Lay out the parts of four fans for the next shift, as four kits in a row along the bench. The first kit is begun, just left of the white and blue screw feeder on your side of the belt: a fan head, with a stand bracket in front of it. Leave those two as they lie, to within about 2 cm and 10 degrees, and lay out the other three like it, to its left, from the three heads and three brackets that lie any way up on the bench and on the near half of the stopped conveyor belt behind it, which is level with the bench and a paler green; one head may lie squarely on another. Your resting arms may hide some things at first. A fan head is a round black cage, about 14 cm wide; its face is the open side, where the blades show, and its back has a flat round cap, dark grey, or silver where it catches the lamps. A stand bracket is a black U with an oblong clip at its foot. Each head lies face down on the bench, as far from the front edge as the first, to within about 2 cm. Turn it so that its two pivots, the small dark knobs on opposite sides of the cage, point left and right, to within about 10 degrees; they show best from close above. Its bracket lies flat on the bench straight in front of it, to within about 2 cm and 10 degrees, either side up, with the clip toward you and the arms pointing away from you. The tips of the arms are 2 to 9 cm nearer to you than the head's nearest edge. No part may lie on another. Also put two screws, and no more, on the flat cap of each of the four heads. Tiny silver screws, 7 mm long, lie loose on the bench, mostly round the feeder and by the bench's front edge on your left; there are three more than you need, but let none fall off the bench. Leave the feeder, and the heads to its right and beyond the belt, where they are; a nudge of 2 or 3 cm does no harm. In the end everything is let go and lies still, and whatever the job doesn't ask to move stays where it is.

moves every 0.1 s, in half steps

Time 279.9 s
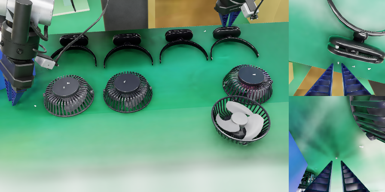C548 R403653382469593481566507425021e416591463 L573653471504600500407504464020e607534494

R502510504e530508508 L494508502
R502508504 L498506500
L500504500
hold
R500500498500500500479 L500502500500500500480
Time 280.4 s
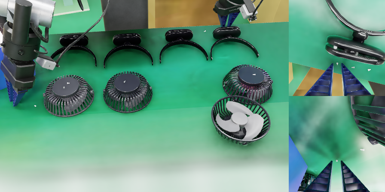C548 R403654382469593481566506425021e419592464 L573654471504600500407503464020e607535494

R502500498500500500479 L498502500500500500480
R502500498500500500492 L498500500498500500492
hold
hold
hold
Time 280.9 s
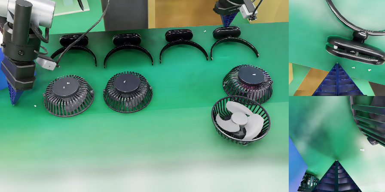C548 R403654382469593481566507425003e419592463 L573654471504600499407504464002e607535494

hold
R500490500 L498490500
R500478500 L498480500
R508458500500496498499 L500460488
R516444500502492498499 L500444474498498498499
R544446501504476498499e510500496 L503446436492494496499
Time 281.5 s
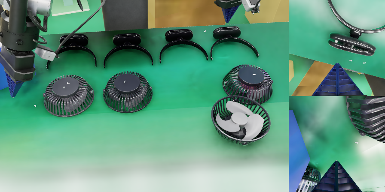C548 R407646383471594481570507429003e419591463 L572646469504600500408504462002e607529492

R572456503506462494499e508500498 L499456414490492498499
R602474509508450492499 L502470386488490496499
R612484509510442494499 L504484372486488494499
R620492514508438492499 L500488364484486496499
R622490510504438492499e488494490 L502486366486484496499
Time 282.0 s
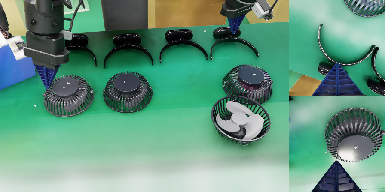C548 R435640385489597478596505473003e422591462 L572641442508599493413504452002e606536485

R620492512502438494499e484492486 L504486364484484496499
R614490508500436496499 L504486364484484496499e477562456
R618490510498436494499 L504486368486484498499e473560452
R618490510494438494499 L502484368486484498499
R620492512492438494499e496488476 L503490388488486498499
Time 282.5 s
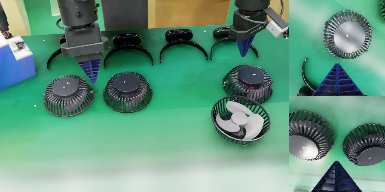C548 R467638388508597475595500531003e422590459 L572639411512598484420500440002e600550472

R620492512490438496499e494484468 L503498404488488498499
R592502507490450498499 L507508440492492498499
R576510509492460498499 L502514468
R546518507496476500499 L504514490
R524520504498488500499e488490486 L502508496
